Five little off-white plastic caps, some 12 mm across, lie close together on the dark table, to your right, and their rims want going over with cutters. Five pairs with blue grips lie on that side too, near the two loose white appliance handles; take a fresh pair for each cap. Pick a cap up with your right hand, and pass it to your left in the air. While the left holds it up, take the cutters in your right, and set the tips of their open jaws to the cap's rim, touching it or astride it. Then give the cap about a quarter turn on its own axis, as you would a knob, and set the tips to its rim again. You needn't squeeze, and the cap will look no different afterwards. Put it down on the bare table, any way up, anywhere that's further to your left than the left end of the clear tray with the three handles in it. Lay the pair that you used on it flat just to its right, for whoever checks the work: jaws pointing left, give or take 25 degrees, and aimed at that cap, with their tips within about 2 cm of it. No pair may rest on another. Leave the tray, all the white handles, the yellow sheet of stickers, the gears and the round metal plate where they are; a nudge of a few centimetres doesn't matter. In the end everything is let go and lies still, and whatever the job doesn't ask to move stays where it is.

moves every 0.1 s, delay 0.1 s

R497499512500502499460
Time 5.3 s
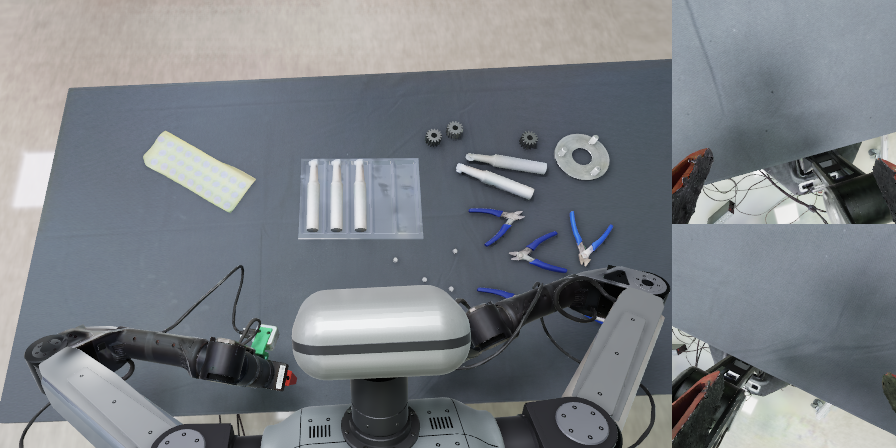C567 R546765289481598492589521541083 L462765283522597503596479480083

R495499526500504498460
R490499548502507496460
R487499561502510494476
R483500568502511494489
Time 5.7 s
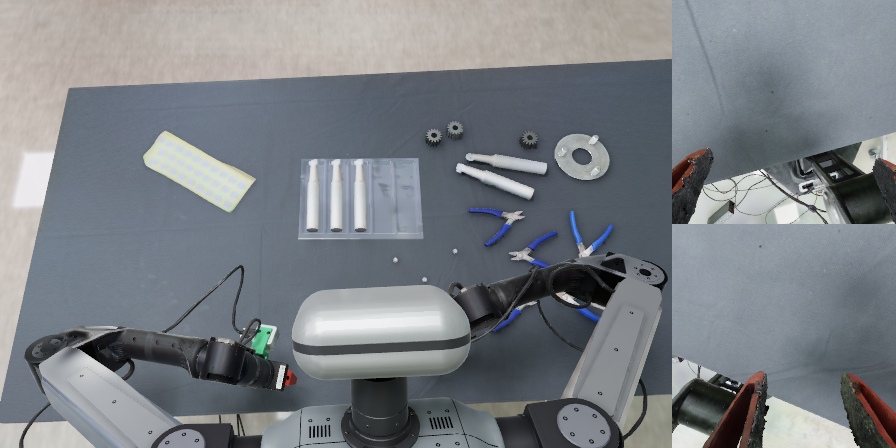C567 R544765299484598492592517534033 L462765283522597503596479480083

R482500568502511494500
R483502566503511494500
R482503565503510494500
R482506563502510494500
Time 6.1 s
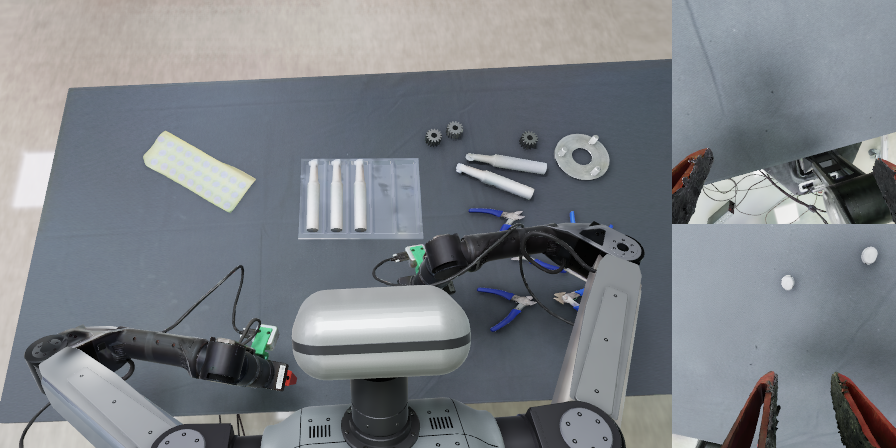C567 R537766325492600496598509518027 L462765283522597503596479480083

R482508563502511494500
R485511551502509495500
R487512540502506496500
R491513525501503498500
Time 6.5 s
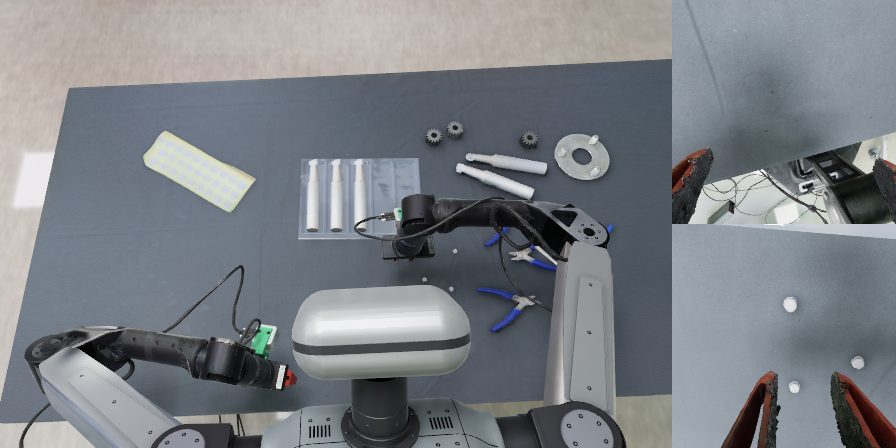C567 R531769347498600500600502505027 L462765283522597503596479480083

R494514514
R498510504
R500505501
R500502501
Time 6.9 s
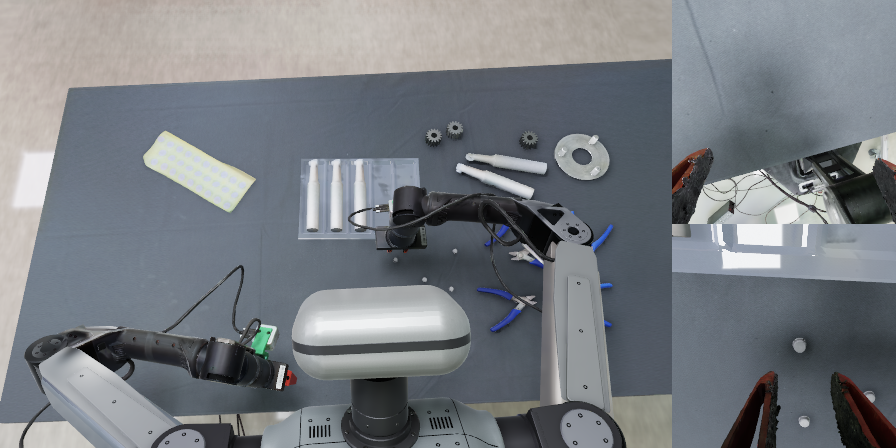C567 R529773352499600501600501503027 L462765283522597503596479480083

hold
hold
hold
hold
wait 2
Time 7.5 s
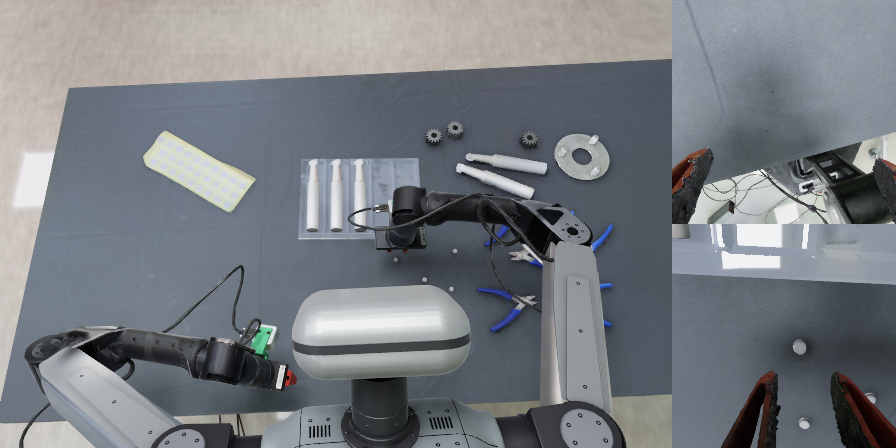C567 R529773352500600501600500503027 L462765283522597503596479480083

hold
R500513499
R500526498
R500532495
R500532495
R500521497
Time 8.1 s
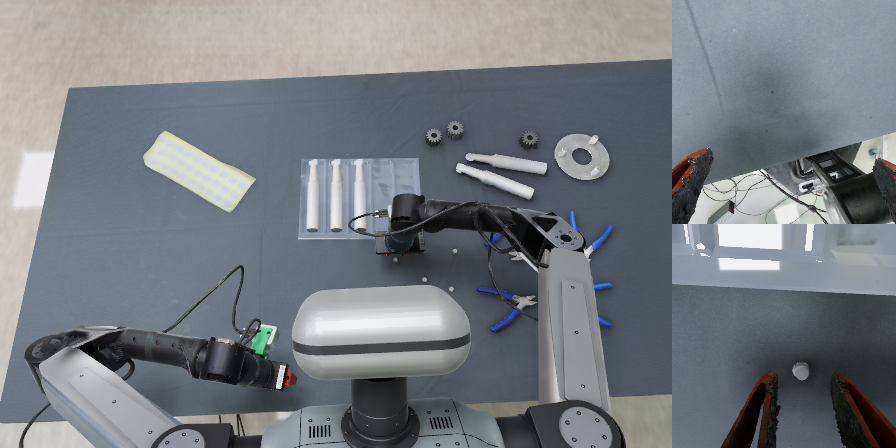C567 R530782353500600501600500503027 L462765283522597503596479480083

R499512497
R499504498
hold
hold
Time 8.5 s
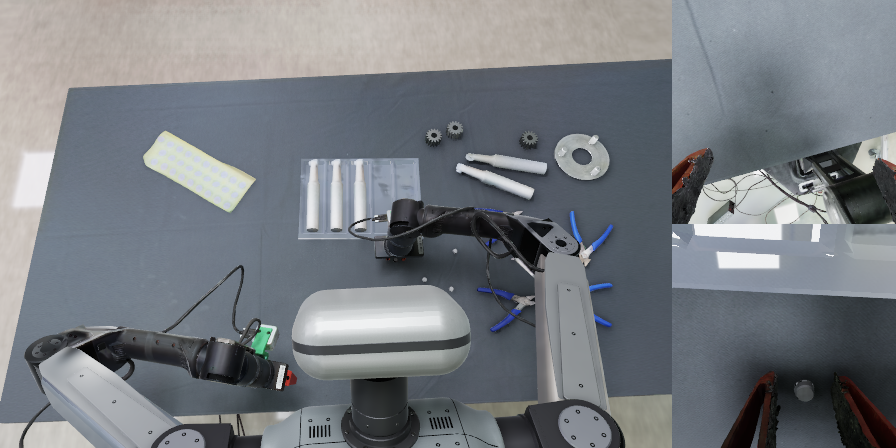C567 R530786352500600501600500503027 L462765283522597503596479480083

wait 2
R500501500500500500473
R499501500500500500473
R500501498499500500487
R500501498499500500492
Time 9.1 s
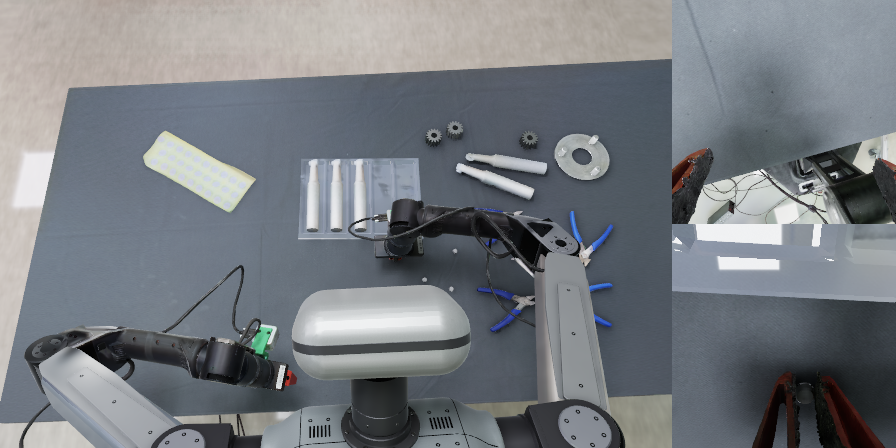C567 R529786352500600501600500503009 L462765283522597503596479480083

R500501499500500500492
R500501499500500500492
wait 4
R499490499499500501492 L505495513501504496460
R497479498500500503492 L511491525502507493460
R491460500501500516492 L516485548506512486460
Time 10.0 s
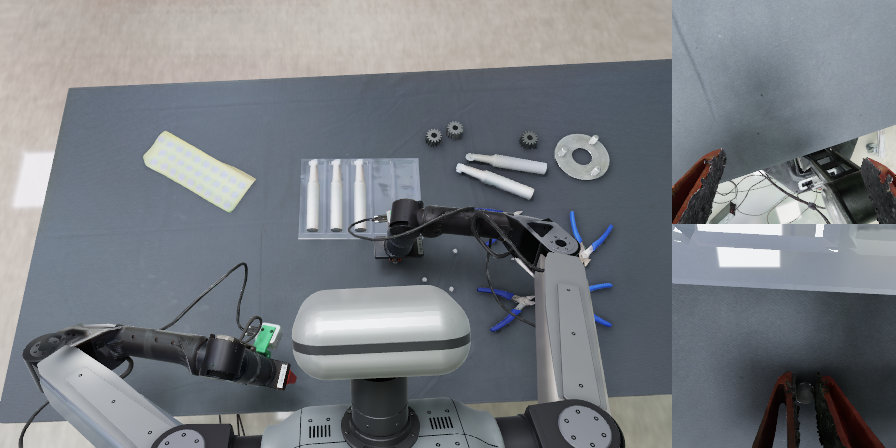C567 R529786351499600499600501503009 L464764285526596502594475475060

R487445504502500527492 L523480560509519479471
R492445508503502531492 L521478567514520474483
R493451507503502532492 L521478564516522471494
R491458503502502532492 L518482555517518473500
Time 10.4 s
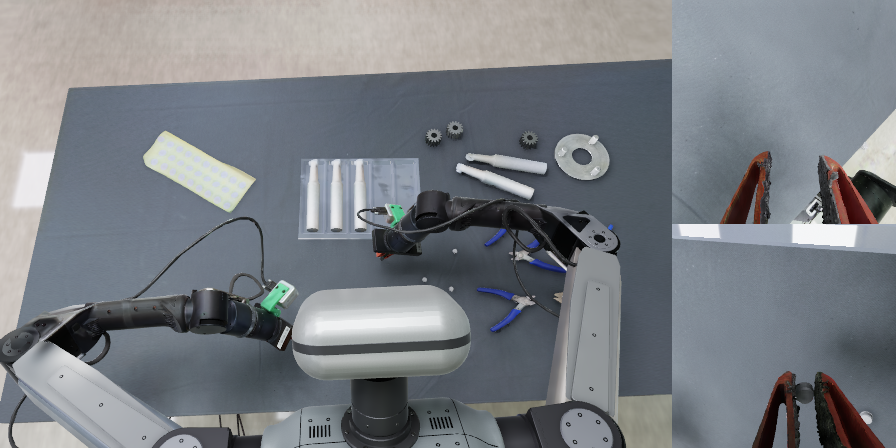C567 R519768348460592497592540504009 L474756306557582502567455441022

R490462502501502533492 L518485549517515474500
R489466500501502533492 L517488538516513477500
R489471499500502532492 L516492533514509479500
R490477498499502528492 L517493526514508480500
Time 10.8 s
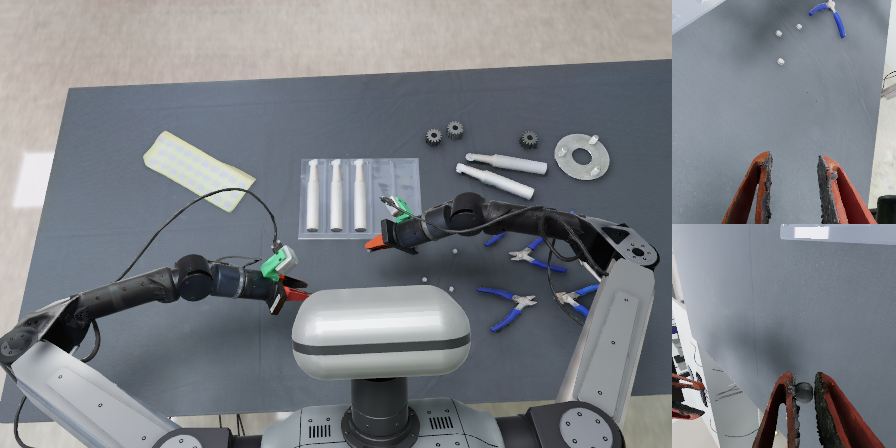C567 R511753347421561497561579504009 L481749325583556504532458415022

R491481499499502525492 L516494524512506482500
R494486501499502520492 L516495522512506483500
R495489501498502517492 L517494521513505483500
R495490501499501516492 L520494521514504482500
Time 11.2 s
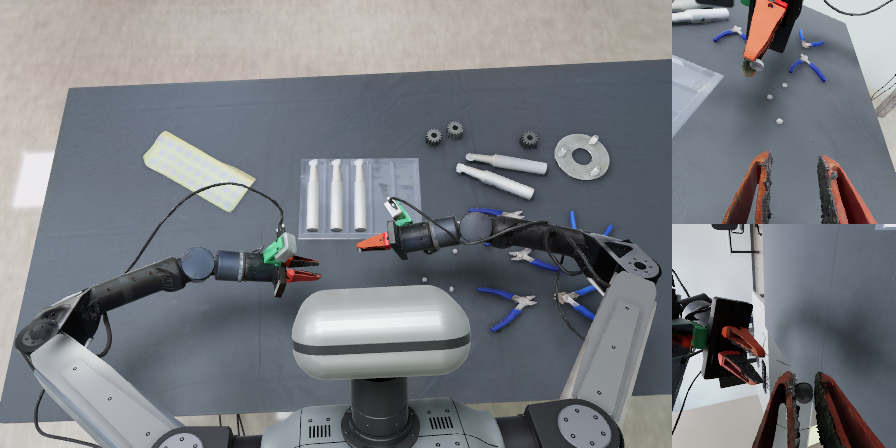C567 R507746345405530496530595502009 L486745335595531504513474404022

R494490502498501516492 L522494520516504480500
R494491501499500514492 L524496517514503482500
R494492500499500513492 L525497514511502484500
R496494500499500510492 L524498508506501491500
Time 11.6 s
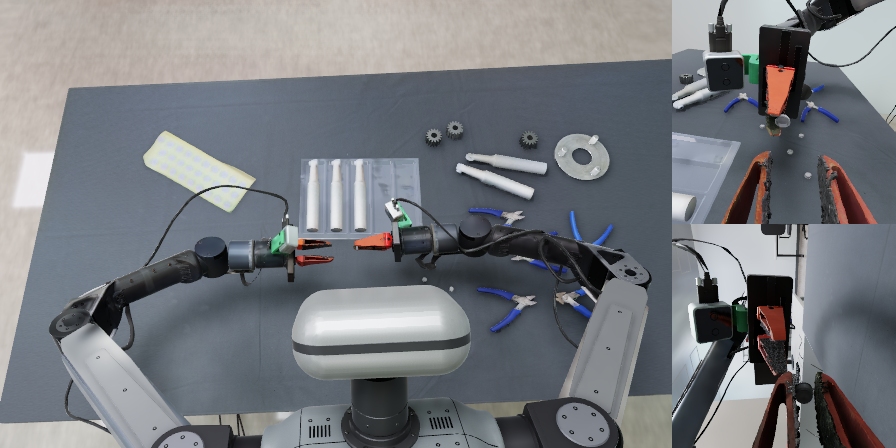C567 R505743345400509497509600501009 L494742343600506504504498400022

R498496501500500507492 L522499504500501497500
R499495502501499504492 L513499501
R499495502 L505500501
R499495502
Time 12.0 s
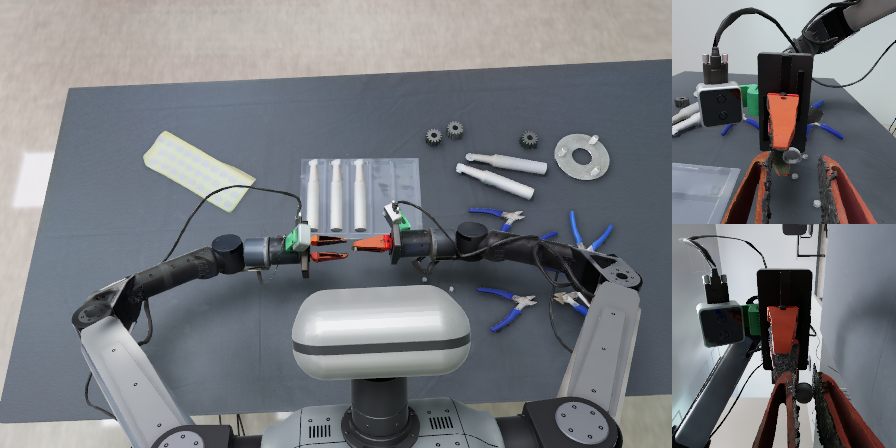C567 R504743344400501497501600499009 L500742344600500502502500400022

R500494502 L500500502
R500494502
R500495502
R500497502
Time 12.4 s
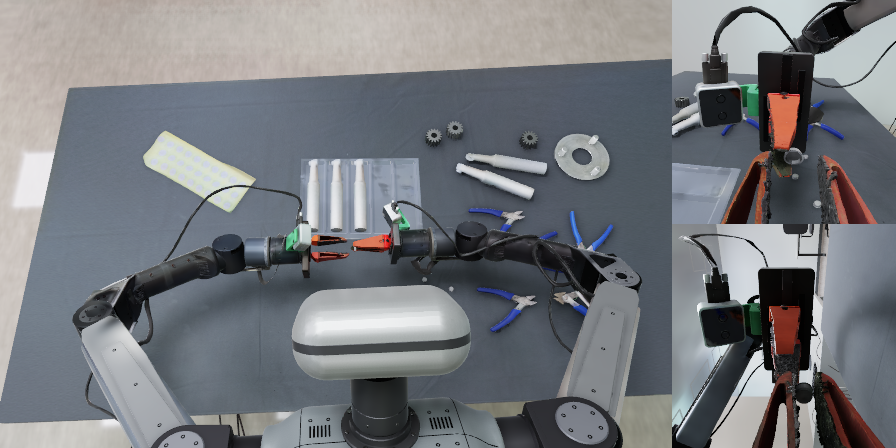C567 R504743344400500497501600499009 L500742344600500502502500400022

R500498501
hold
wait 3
L504501500
L508502501
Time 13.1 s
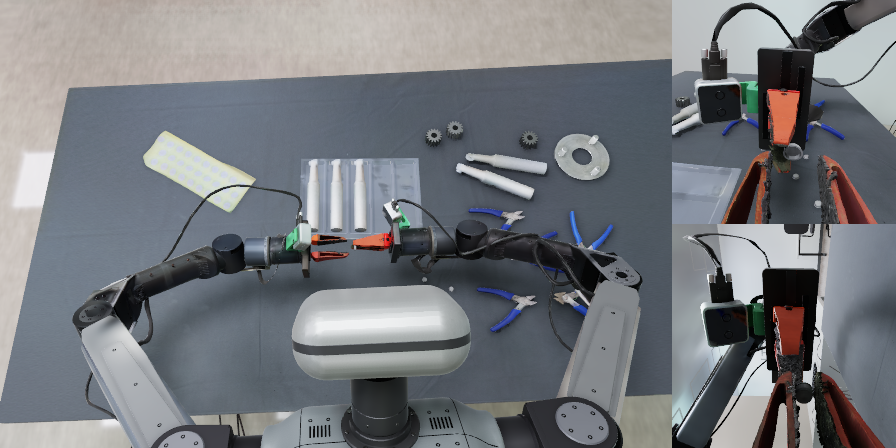C567 R504742344400500497500600500009 L500742344600500503503500400022

L509502500
L509502499
L507501499
L505501499
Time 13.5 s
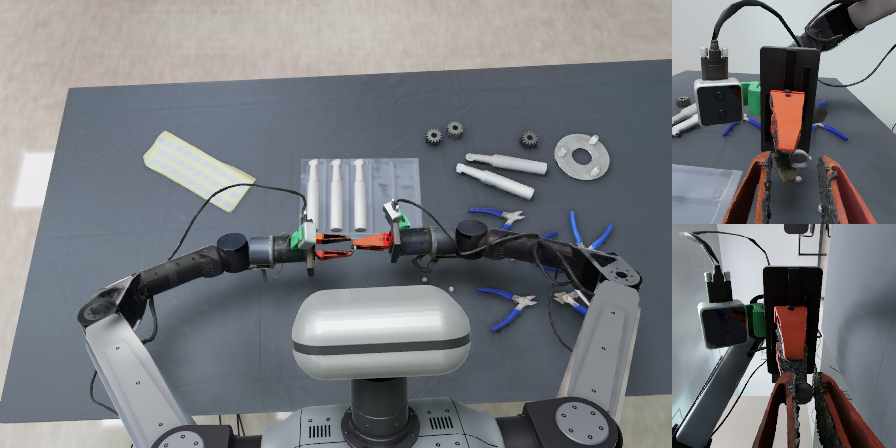C567 R504742345400500497500600500009 L503742345600501503503500400022

L503501498
L502501498
L501501498
L501501498
L501501498
L501500498
hold
hold
hold
L501500499
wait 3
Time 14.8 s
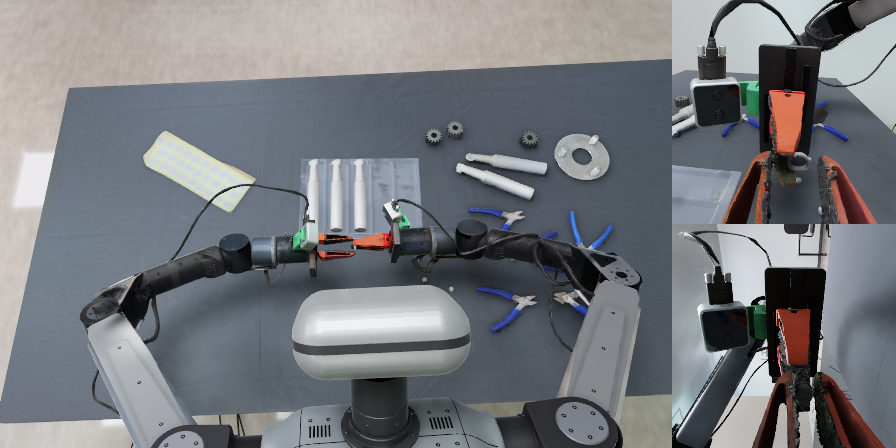C567 R504742345400500497500600500009 L504743345600501503503500400022

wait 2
L501500500500500500478
L501500500500500500478
L500500500500500500490
L500500500500500500490
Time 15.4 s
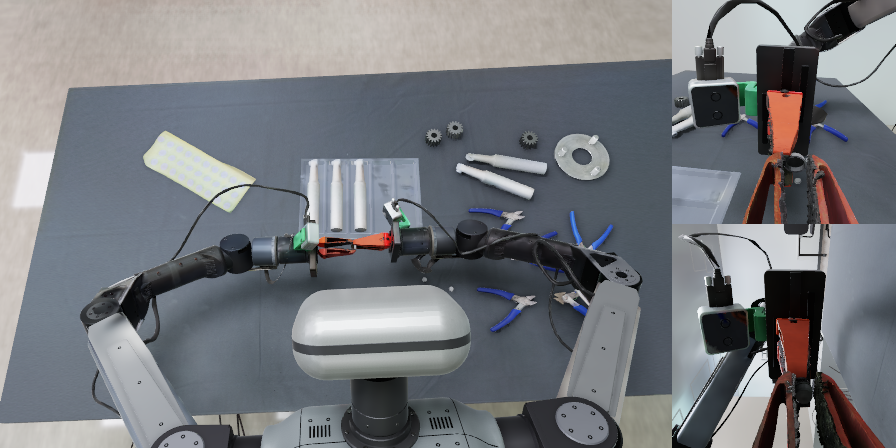C567 R504742345400500497500600500009 L504743345600501503503500400010

L500500500500500500490
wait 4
R500500500500500500524
R500500500500500500524
R500500500500500500517
hold
hold
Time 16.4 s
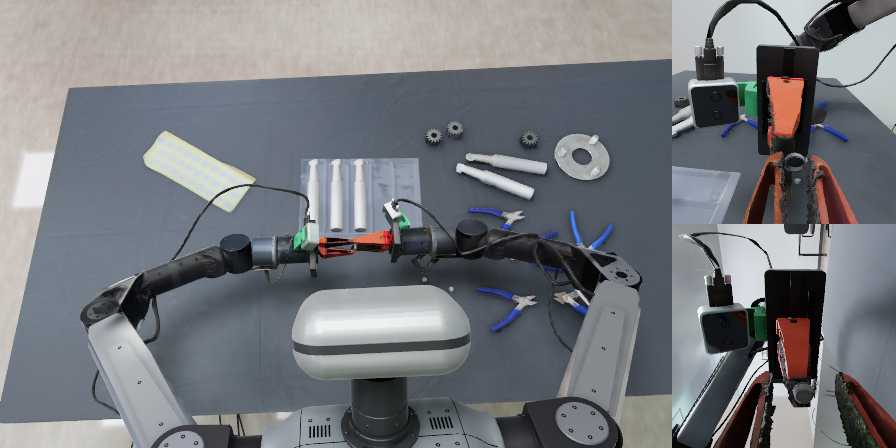C567 R504742345400500497500600500031 L504743345600501503503500400010

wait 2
R515501499501500499500
R529502498
R555507498511500493500
R571510496521498487500
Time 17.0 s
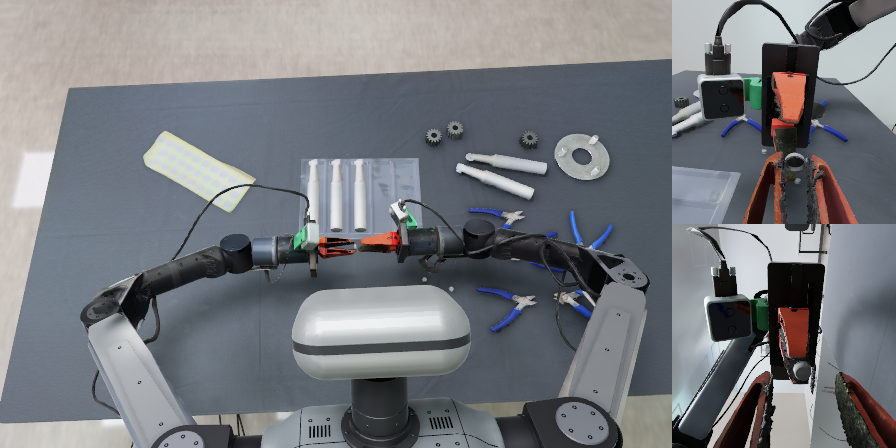C567 R510742343400502495501600504031 L504743345600501503503500400010

R581510497525497484500 L497500500497499503490
R582509497526496484500 L494500500493499506490
R580510495527494484500 L491500500490499509490
R579510494526492484500 L489499502488499511490
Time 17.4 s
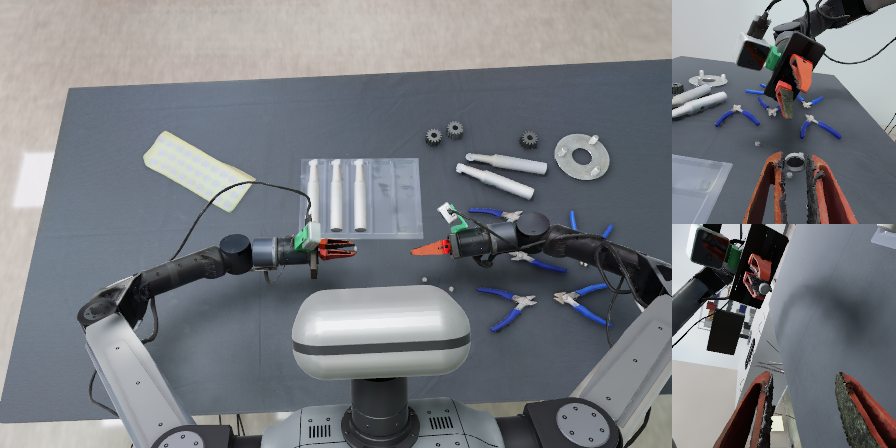C567 R539747341403523490517590540031 L504744344600506503504490401010

R579511494525490485500 L491499501488498511490
R579512496525490485500 L493499502489498511490
R579513495525488485500 L494499501490498511490
R578513494525486485500 L494498502490497510490
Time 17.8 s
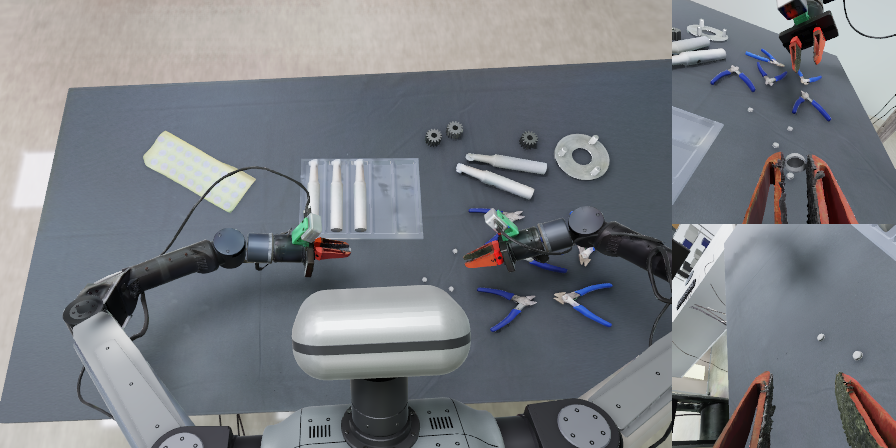C567 R567753338412545486521564574031 L501745344598522503509470405010

R578514494523485485500 L494498501491496510490
R577514493522483486500 L494500500491496510490
R576516492521481486500 L495499500490496510490
R575517492520480486500 L496500500490496511490
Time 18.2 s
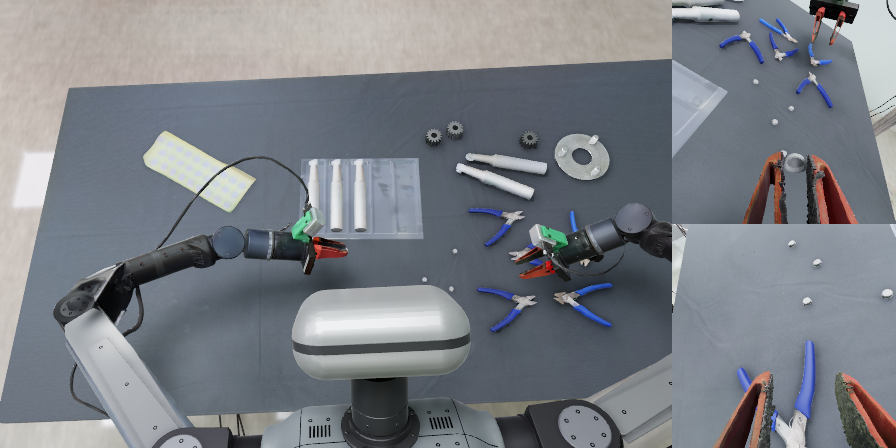C567 R593758336424563484508534594031 L499745344594534503519457412010

R573520491519478486500 L496500499490495511490
R572523490518477486500 L496500498489495512490
R558523491513481488500 L497501497491496510490
R545523492508485490500 L498501499494496508490
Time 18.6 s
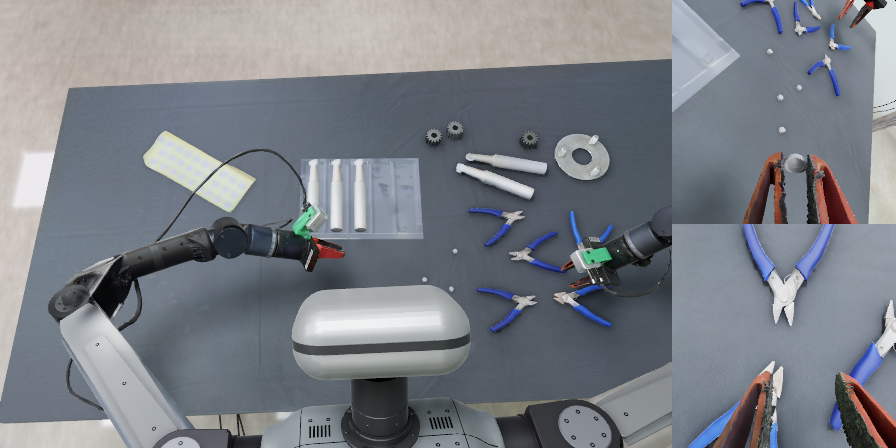C567 R622767334444581483477504597031 L498746343587549503534444424010

R527520494504492495500 L499501497495497506490
R514518497 L500500497497498505490
R504511499 L500500499499500503490
R500505500
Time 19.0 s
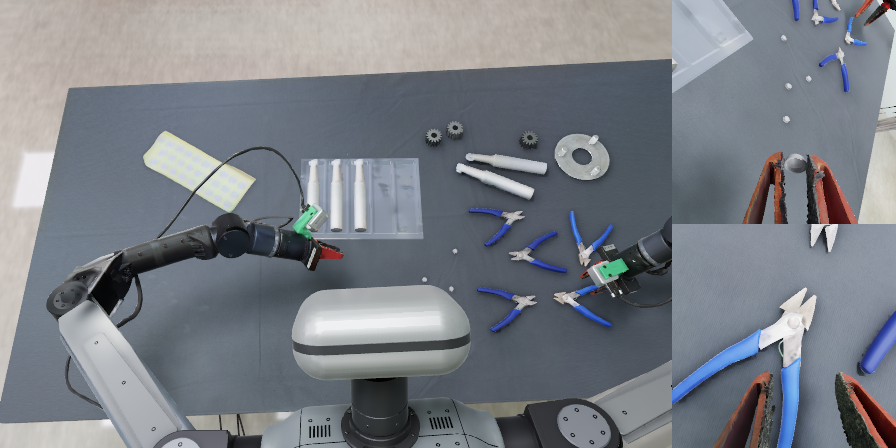C567 R636775332454587483464499593031 L497747342582557504543442431010

hold
hold
hold
hold
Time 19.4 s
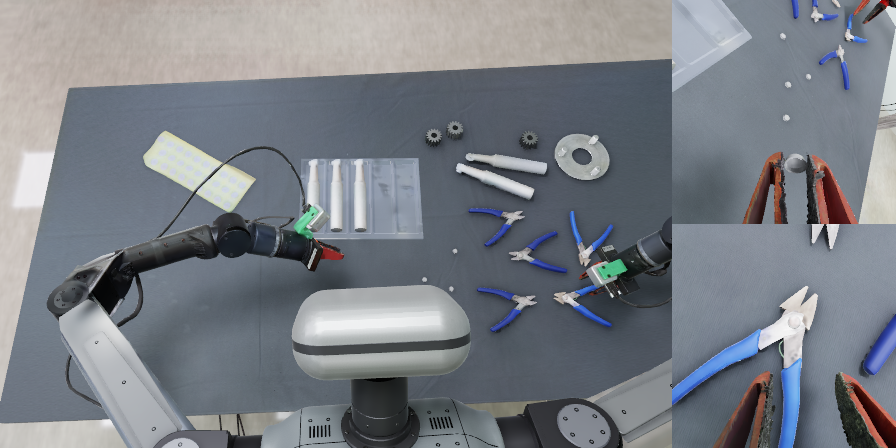C567 R635776332453587483464500593031 L497747342582557503543442431010

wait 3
R500509498
R500519496500499500500
R500523494
R499522495
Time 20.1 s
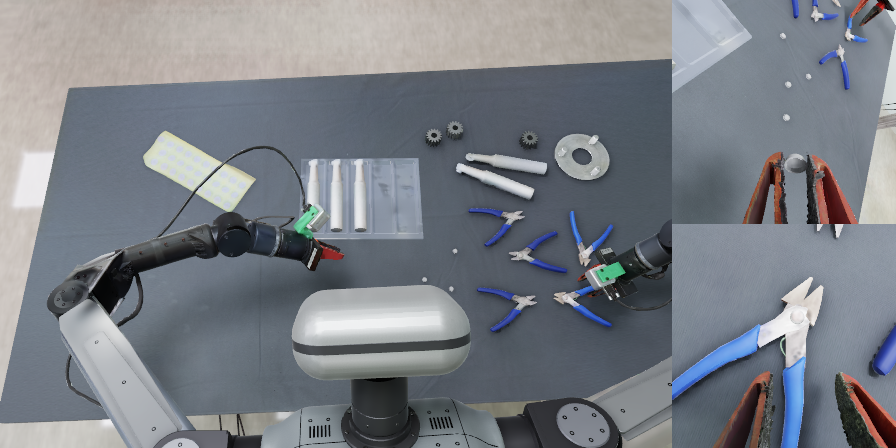C567 R636780331453587483464499593031 L497747342582557503543442431010

R499515497
R499509498
R499504500
hold
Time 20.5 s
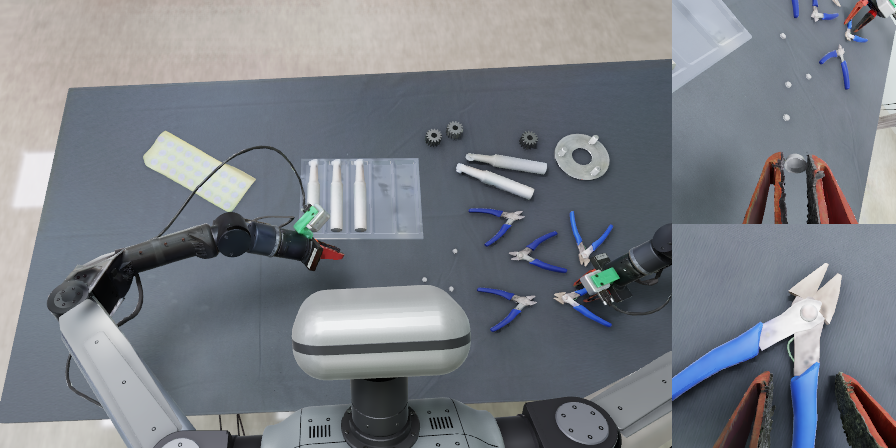C567 R636785330453587483464499593031 L497747342582557503543442431010

hold
hold
hold
R500500500500500500468
R500500500500500500468
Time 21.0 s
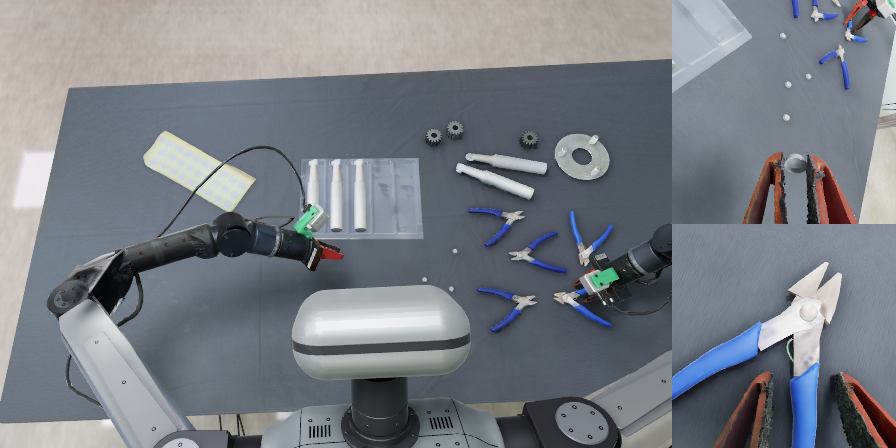C567 R636785330453587482464499593031 L497747342582557503543442431010

R500500500500500500483
R500499500500500500487
R500500500500500500487
R500500500500500500487
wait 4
R498485500
R496471501
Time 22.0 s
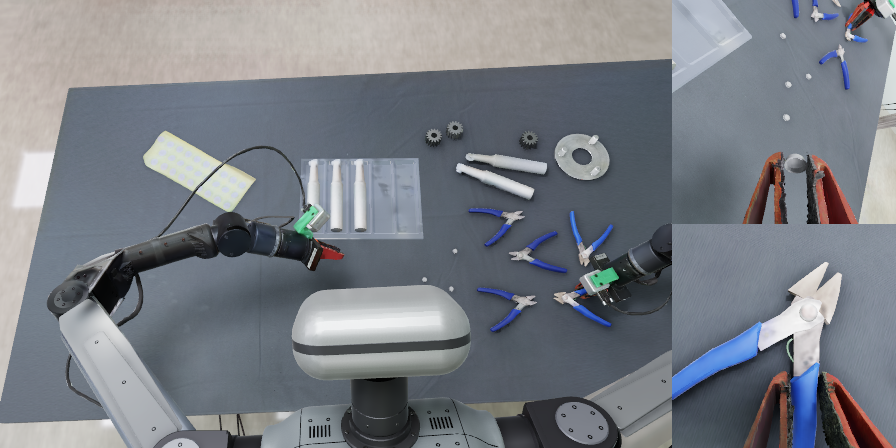C567 R636785330453587483464499593014 L497747342582557503543442431010

R481452504
R470442508
R452447512502497505490
R443458515502496508490
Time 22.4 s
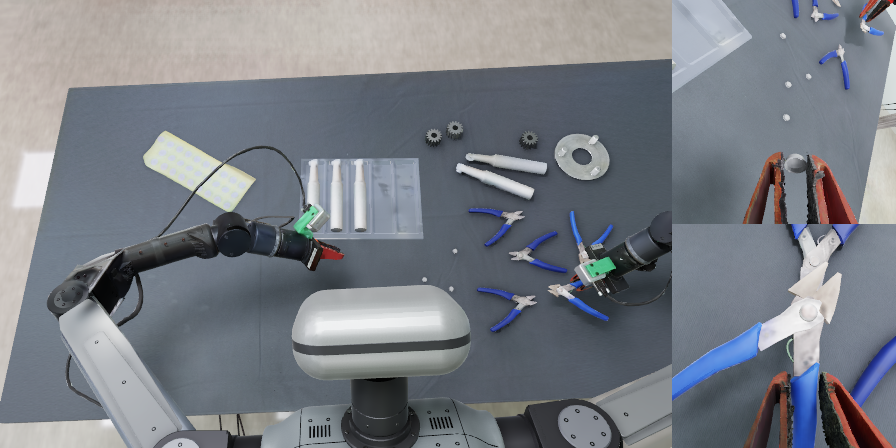C567 R625769331452586481464500593014 L497747342582557503543442431010

R434471515501495511490
R428479516502493514490
R425487516501494515490
R424491515501494514490
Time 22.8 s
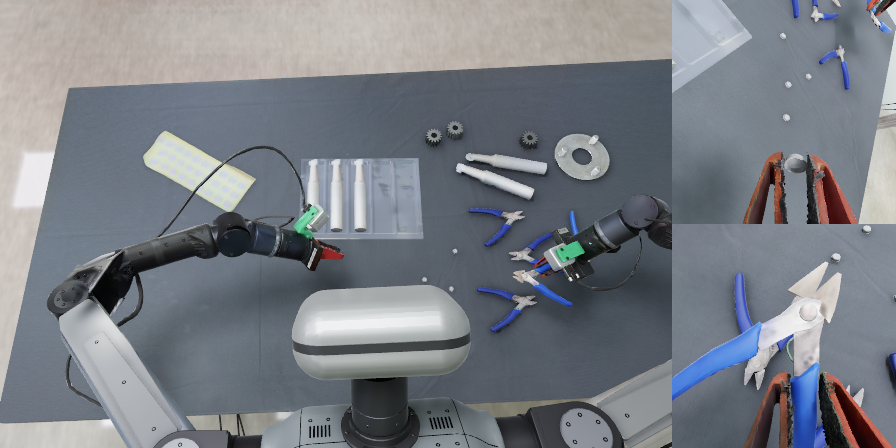C567 R600758336440578479459493591014 L497747342582557503543442431010

R423495514501494514490
R422498513501494515490
R422501511501494515490
R421503511501494515490
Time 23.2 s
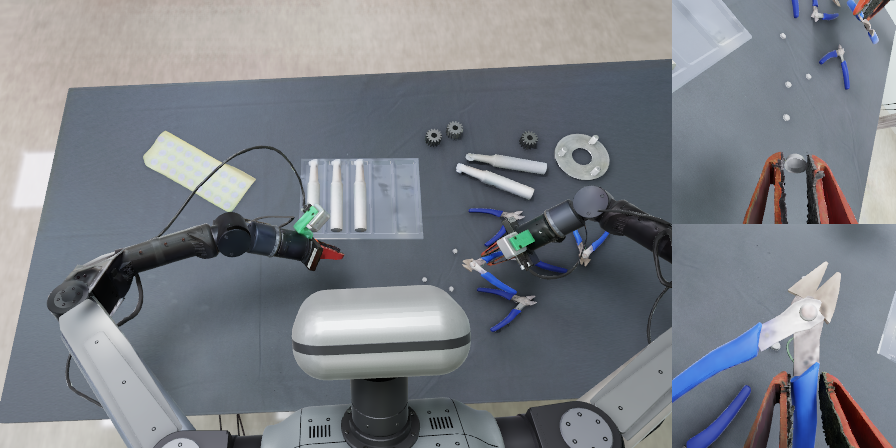C567 R572756342428565477457483588014 L497747342582557503543442431010

R421504511501495514490
R422505511501495513490
R422505509501496511490
R421505509500497509490
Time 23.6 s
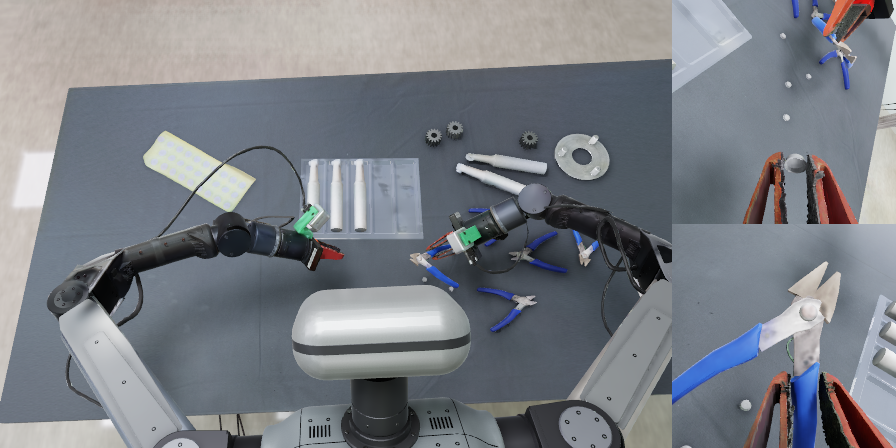C567 R543757346418551474456472585014 L497747342582557503543442431010

R432502506499497505490
R443501504500498502490
R460498502
R472496501
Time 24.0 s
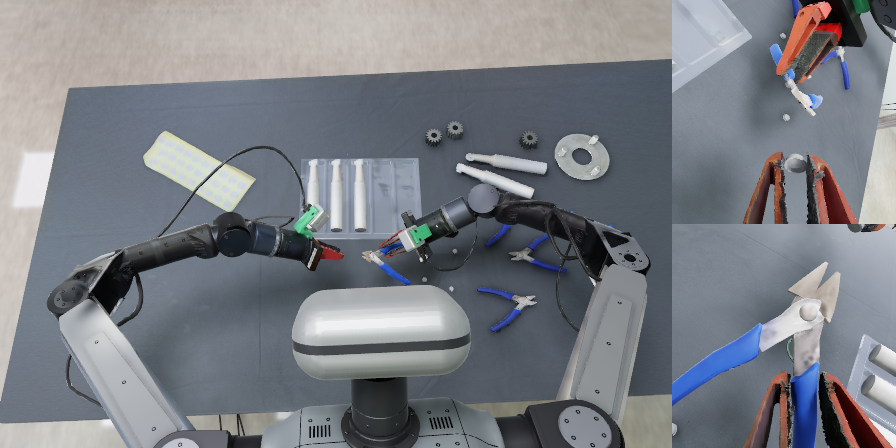C567 R519759348416546472456470585014 L497747342582557503543442431010

R486497501
R495498501
R499499501
R500499502
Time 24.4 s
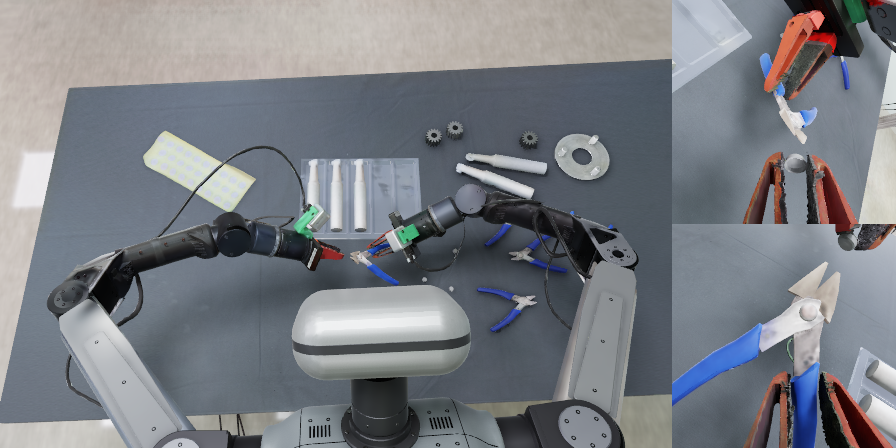C567 R514758347416546472455470584014 L497747342582557503543442431010

R500499502
R500499501
hold
hold
R496497499
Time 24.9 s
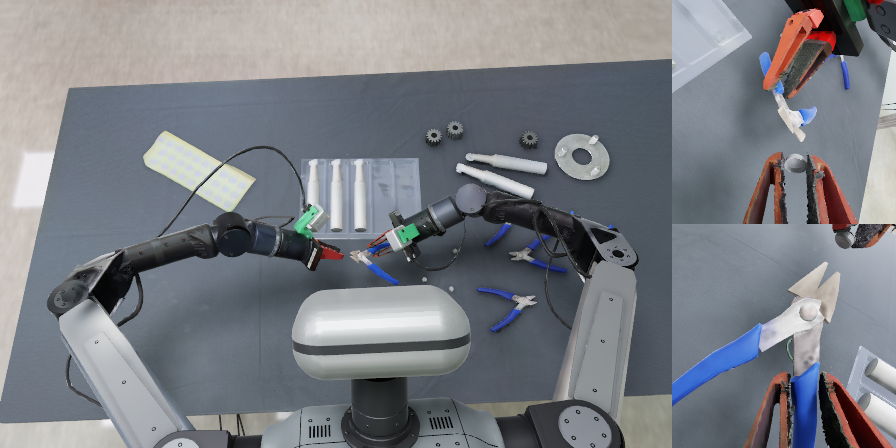C567 R514758348416546472456470584014 L497747342582557503543442431010

R491495498
R490494497
R490494496
R493496497
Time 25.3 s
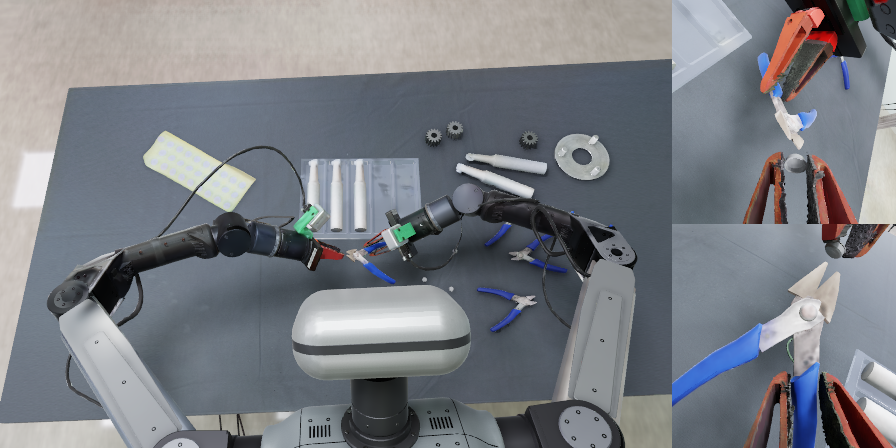C567 R512757348416547473457470585014 L497747342582557503543442431010

R495497498
R497498498
R498499498
R499499499
